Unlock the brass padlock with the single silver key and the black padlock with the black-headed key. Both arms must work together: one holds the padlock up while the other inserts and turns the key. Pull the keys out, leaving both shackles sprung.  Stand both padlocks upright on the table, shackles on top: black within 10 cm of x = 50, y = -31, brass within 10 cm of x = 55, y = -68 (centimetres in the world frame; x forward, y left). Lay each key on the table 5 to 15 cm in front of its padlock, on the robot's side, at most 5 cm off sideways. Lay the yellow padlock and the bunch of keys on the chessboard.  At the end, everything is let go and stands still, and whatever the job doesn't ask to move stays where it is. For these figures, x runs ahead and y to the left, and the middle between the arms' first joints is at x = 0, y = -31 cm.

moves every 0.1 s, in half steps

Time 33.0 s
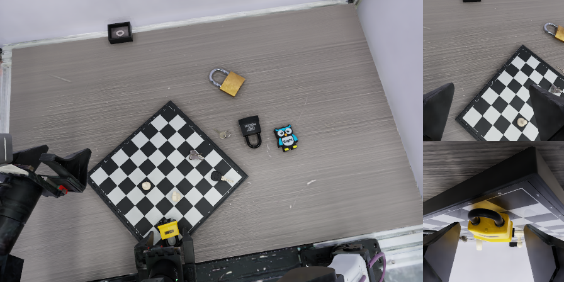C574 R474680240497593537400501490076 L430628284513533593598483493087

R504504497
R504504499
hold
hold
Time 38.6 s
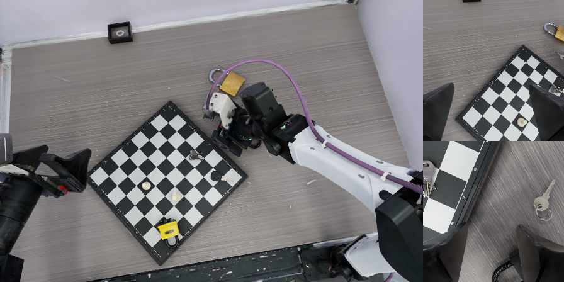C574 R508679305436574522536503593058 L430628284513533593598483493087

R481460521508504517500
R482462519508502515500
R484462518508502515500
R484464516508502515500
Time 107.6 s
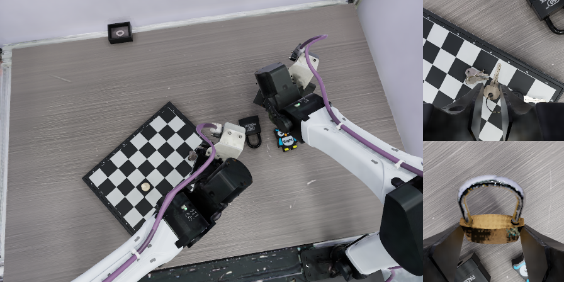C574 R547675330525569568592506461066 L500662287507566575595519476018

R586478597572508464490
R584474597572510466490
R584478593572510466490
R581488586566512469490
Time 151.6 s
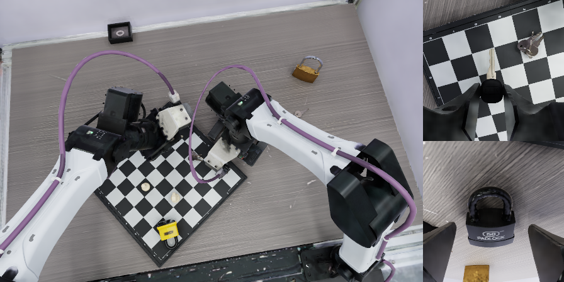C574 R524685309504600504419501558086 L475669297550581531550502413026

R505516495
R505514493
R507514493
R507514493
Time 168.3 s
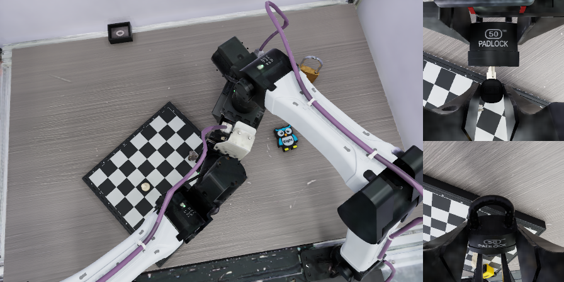C574 R512663307492598516590514459054 L506662294521553582591520464026

R499500496
R499500496
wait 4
L502498500506498511490
L504500497512494525490
L504500497517492536490
L499500496520490544490
L497500492521490548490
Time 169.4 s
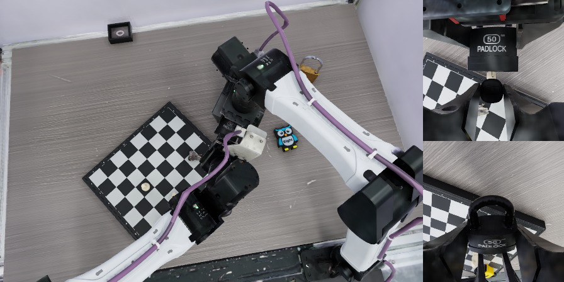C574 R512663307493598516590513459054 L507662295512549586588535468026

L497502492521490548490
L497502492521490548490
L497502494521490548490
L497500494515494536490
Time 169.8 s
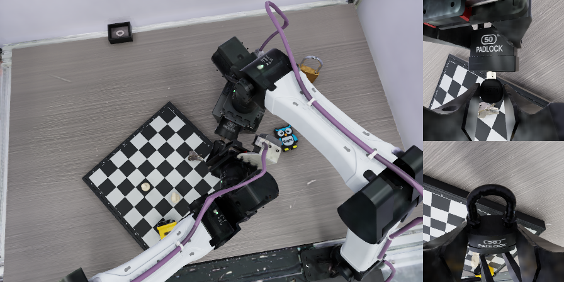C574 R513663307493598516590513459054 L508662295500542591581554475026

L497500494509496523490
L499500492504500512490
L499500492501500506490
L499500494
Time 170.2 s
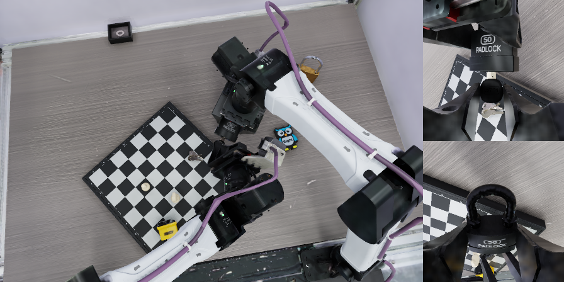C574 R512663307493598516590513459054 L508662294496539592576561478026

L499500494
L499500494
L501500494
L499502494
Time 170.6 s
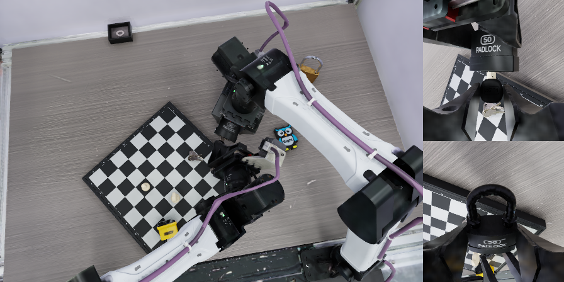C574 R512663307492599515590514459054 L508662294495538592575562478026

L497502496
L498502498
L496500499494502487490
L494500501486504472490
L496500499480508458490
L494498497474510445490
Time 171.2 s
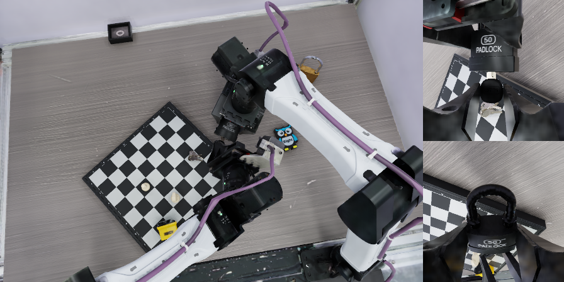C574 R512663307492598516590514459054 L508662294498542591579556476026

L494500497473512439490
L493500495471512437490
L497500490474506455490
L498500484474498471490
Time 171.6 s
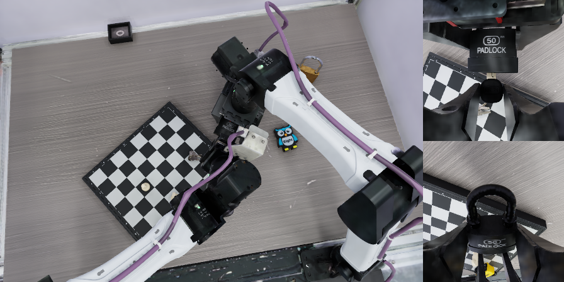C574 R512663307492598516590514459054 L507661295512550585589533468026

L495502478480496485490
L490504473484496490490
R501500508 L484506470489498491490
R501500510 L481508466491498493490
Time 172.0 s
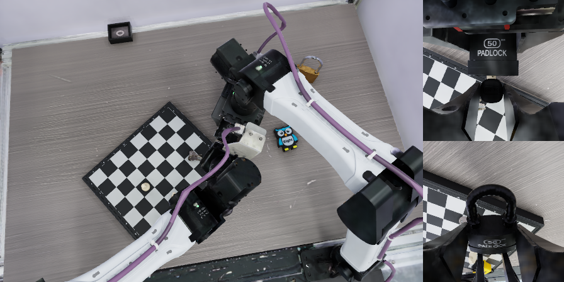C574 R512663305492599513591512461054 L508661294513553584590528468026

R502500512 L476510455491498495490
R504500512 L472512447492498497490
R508500515504504499490 L468514448492498499490
R511500521506506497490 L473514453494500499490
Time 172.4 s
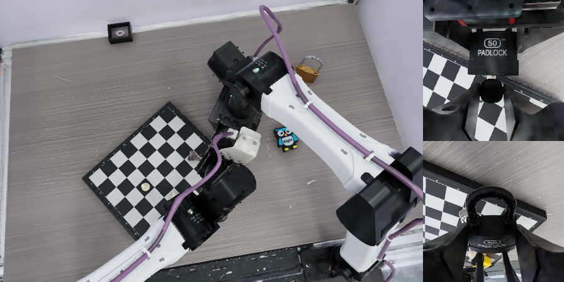C574 R510663302490599510591513461054 L506661291514553583591525468026

R512500525508504497490 L474516455494500501490
R512502529510504497490 L472516456492500503490
R512500527510504497490 L472518456492500503490
R505500522508502497490 L472514459492498503490
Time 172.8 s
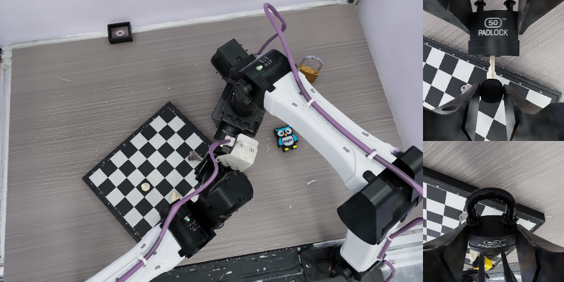C574 R512663305492599512590513459054 L505662288515554583591525467026

R500500512506500499490 L472512459494498503490
R494500501 L472508461
R489500493 L475508467
R491500491 L478506473
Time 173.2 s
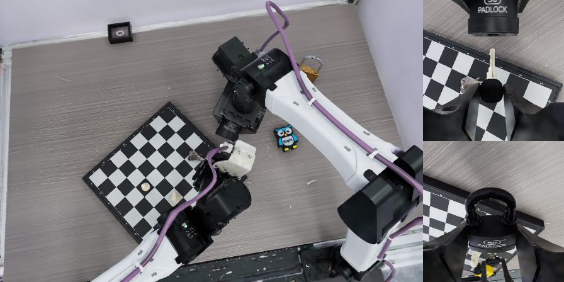C574 R513664307493599515590513459054 L504663285514554583591526467026

R493500491 L479506479
R495500493 L479506479
R495500493 L481506478
R495500493 L481506478
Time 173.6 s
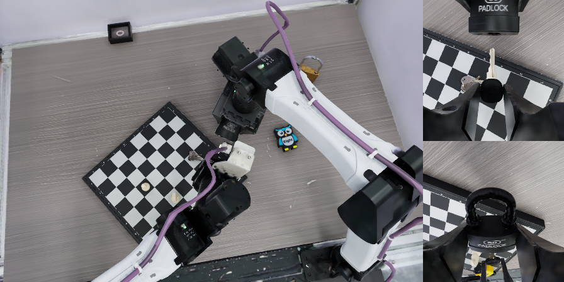C574 R513663307492599515590513459054 L503663284514555583591526468026

R497500494 L483506482
R497500496 L488504488
L493504495
L498506498
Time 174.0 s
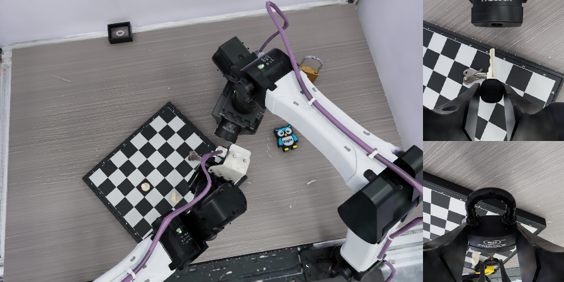C574 R512663306491599514590514459054 L501663282513556582591525468026

hold
hold
hold
R496504515515496494490 L482506502498502498490
R488506532531492490490 L464508505495504497490
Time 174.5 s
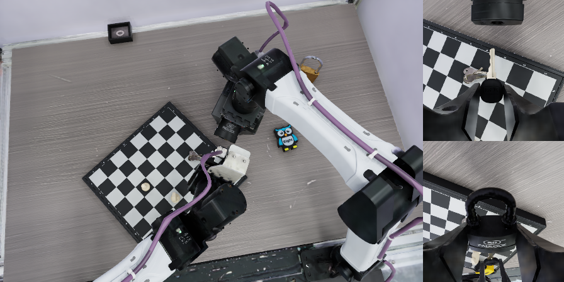C574 R512663307492598515590514460054 L500664282513557581591526468026

R486508544543490488490 L440512518491512493490
R485508553549490487490 L430502536488518488490
R491504554547492487490 L436494547490524483490
R494494561551494489490 L444496548489530481490
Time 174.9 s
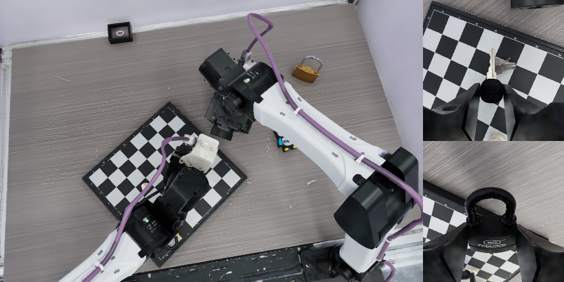C574 R509668310496596529594514468054 L486666286515562577592520466026

R493486566553494493490 L454500545487538482490
R493484564553494493490 L457504542488540484490
R491476564555494492490 L456502545487540482490
R487468566558494494490 L458500544487542482490
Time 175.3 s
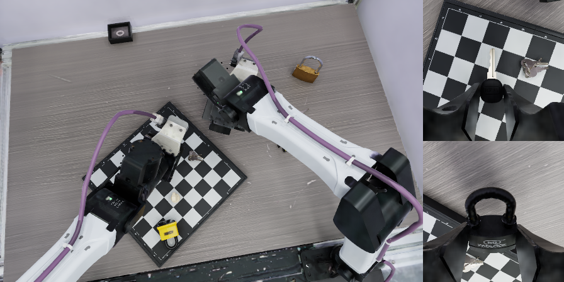C574 R508671315499590544596513475054 L474668293526567570590509458026

R487464568558494496490 L460502544487542482490
R486464575564494493490 L484498532492536487490
R485464581570494492490 L511496521497532490490
R482462587576494491490 L527492506499528494490
